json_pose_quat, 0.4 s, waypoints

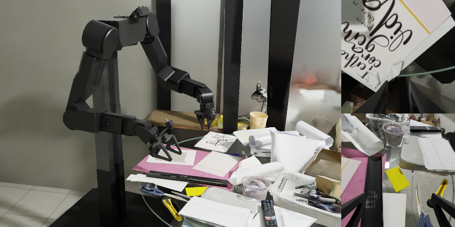R 474 -273 132, 85 -10 -51, -2 -99 16, 99. L 449 226 59, 5 -3 -100, -78 -63 -2, 31. Base. Camera 988 -1552 813, -36 87 -34, 92 38 0
{"right": {"position": [0.474, -0.273, 0.132], "rotation": [0.075, 0.868, 0.032, 0.489], "gripper": 0.099}, "left": {"position": [0.449, 0.226, 0.059], "rotation": [0.005, 0.903, -0.430, 0.029], "gripper": 0.031}, "base": [0.000, 0.000, 0.000]}

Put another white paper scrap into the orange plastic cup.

{"left": {"position": [0.446, 0.226, 0.048], "rotation": [0.008, 0.892, -0.452, 0.001], "gripper": 0.032}}
